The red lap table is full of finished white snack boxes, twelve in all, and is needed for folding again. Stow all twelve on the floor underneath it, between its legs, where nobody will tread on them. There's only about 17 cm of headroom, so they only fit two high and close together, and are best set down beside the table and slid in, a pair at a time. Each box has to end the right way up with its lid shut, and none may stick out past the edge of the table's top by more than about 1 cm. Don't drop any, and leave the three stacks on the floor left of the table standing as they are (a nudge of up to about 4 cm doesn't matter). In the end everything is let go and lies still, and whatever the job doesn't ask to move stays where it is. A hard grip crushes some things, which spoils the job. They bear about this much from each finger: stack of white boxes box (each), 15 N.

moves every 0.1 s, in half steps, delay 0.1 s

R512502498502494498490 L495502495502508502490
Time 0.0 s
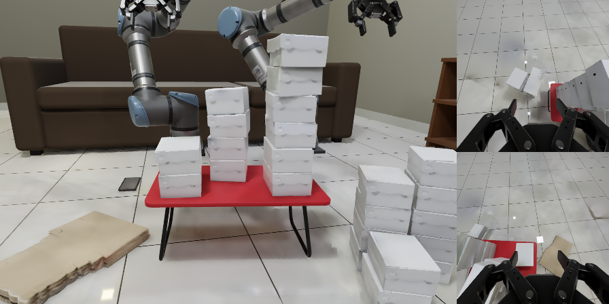C517 R452482449504587451401499490087 L607481470507588452401501487088

R523504494505486497490 L488504488502514502490
R536506492505480495490 L482506483503522505490
R542504488507474493490 L477506478503526505490
R538504488505476493500 L479504480503524505500
R540504488507476493491 L479504478505526505491
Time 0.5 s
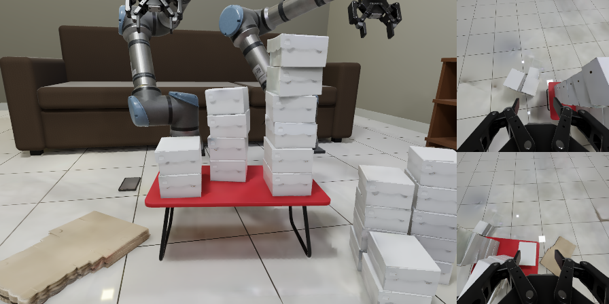C517 R456483448509588453401501483077 L606482468502588453400500494077

R540504488507476493491 L477504478505526505491
R545506487507474493491 L477506476505528505491
R547506487507472491490 L475506476505528505490
R540506488505476493500 L479506478503526505500
R540504488505476493490 L477504478503526505490
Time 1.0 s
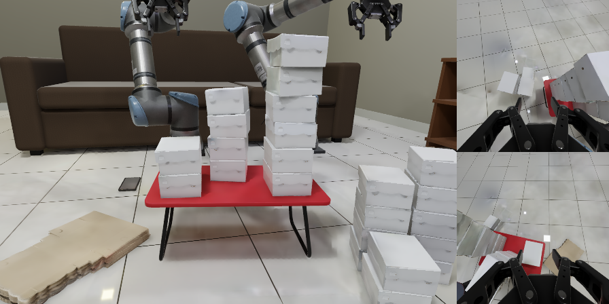C517 R462484446518589458405505470068 L602483465494589456400497508068

R542504488505476493490 L477504478503526505490
R545504487507474493490 L477506478505528505491
R547506487507472491490 L475506476505530505490
R540506488507476493500 L479506480505526505500
R540506488507476493490 L479504478503526505491
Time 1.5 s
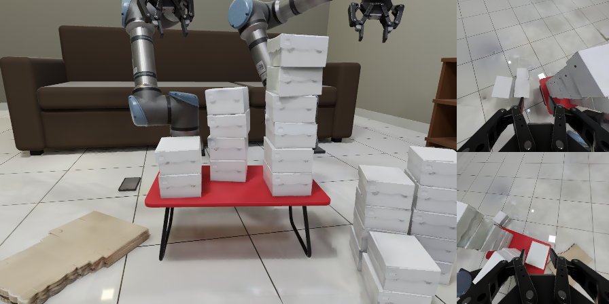C517 R469485444527589464410510458058 L599484462486590459403494522059

R542506488507474493490 L477504478503526505491
R544506489507474493491 L477504478503528505491
R547506487507472491490 L475506476505530505490
R540504488507476493500 L479506480505526505500
R540504488507476493491 L477506478505526505490
